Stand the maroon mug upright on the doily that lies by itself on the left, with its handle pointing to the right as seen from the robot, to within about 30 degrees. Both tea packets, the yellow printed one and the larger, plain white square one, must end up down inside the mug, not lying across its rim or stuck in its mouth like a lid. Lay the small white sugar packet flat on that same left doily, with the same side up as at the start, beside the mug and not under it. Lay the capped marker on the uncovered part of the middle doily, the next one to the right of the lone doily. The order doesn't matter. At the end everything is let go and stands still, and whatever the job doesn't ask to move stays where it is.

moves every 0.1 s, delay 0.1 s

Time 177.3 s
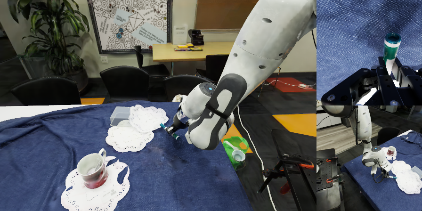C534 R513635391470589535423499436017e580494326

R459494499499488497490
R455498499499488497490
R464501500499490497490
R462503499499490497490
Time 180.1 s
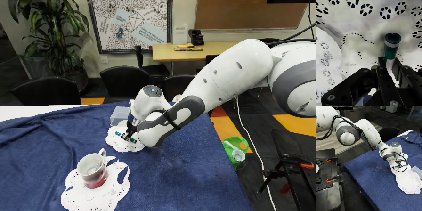C534 R459641388460589522451500413017e575530327

R501497507499498498490
R502497507499498498490
R502497507
R502498505
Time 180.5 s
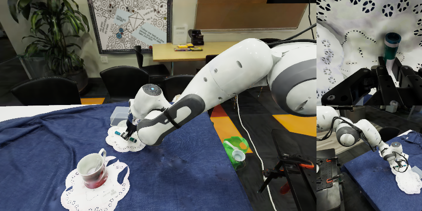C534 R459641389461590521452499412017e575531328

hold
R500501498
R499501496
R499501497
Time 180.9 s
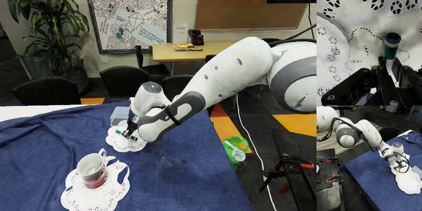C534 R460640391461590520453499412017e576531330

hold
hold
hold
R500500500501500499515
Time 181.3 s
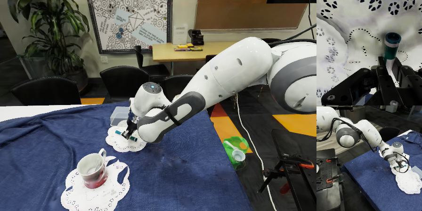C534 R460640390461590520453499412017e576531329

R500500500501500499515
R500500500501500499515
R501500501501500500508
R501500502
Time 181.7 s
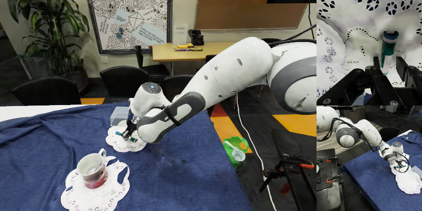C534 R459640389461590520453499412032e576531329

R501500503
R501500502
hold
hold
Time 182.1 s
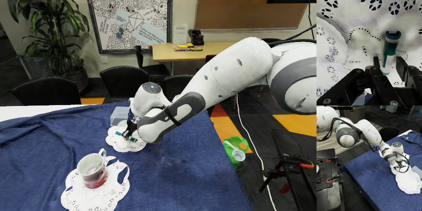C534 R460640390462590521453500412032e575530329

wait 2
R501481500
R502461499
R507448497
R515440493
R523445488
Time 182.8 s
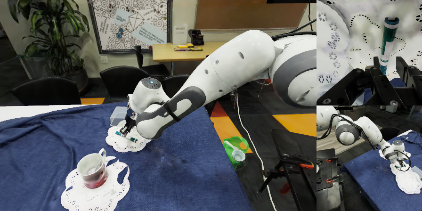C534 R458633391460589522453500412032e575525329

R530453484
R528469484
R524482486
R519491488
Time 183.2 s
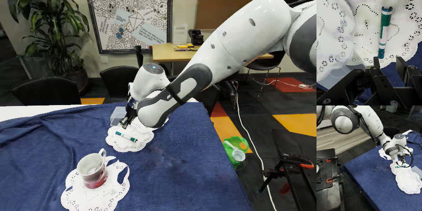C534 R461621390460589521453500412032e576511329

R514495491
R511495492
R508494493
R508495493
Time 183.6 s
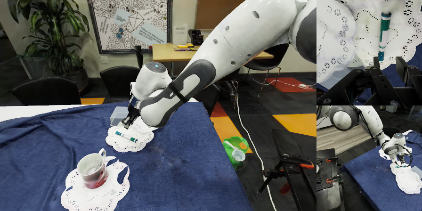C534 R463620389461589521452500412032e577507328

R508498494
R507502495
R504504497
R501504499
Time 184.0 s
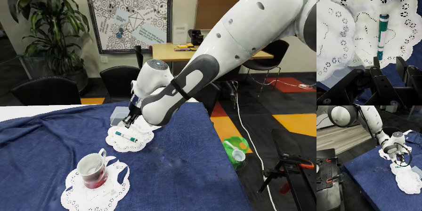C534 R465618387461590521452500412032e577503328

R499503500
R497502501
R497501501
R497501501
R497501501
R497501501
R497501501
R497501501
R497501501
R497501501
R498502501
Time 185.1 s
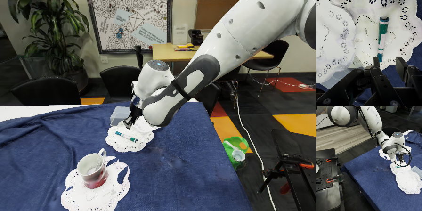C534 R466619387461590521453500412032e577503327

R498502501
R499503501
R499502501
hold
